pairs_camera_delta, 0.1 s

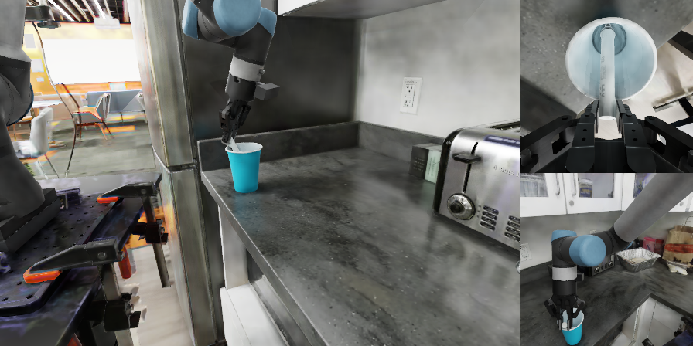R -80 -97 759, -28 85 45, -39 33 -86, 19. Camera 308, -4 -94 -34

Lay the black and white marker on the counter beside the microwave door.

position x=-9 y=-41 z=-7 rotation rx=-1.5 ry=+1.0 rz=-2.7 grip=-19
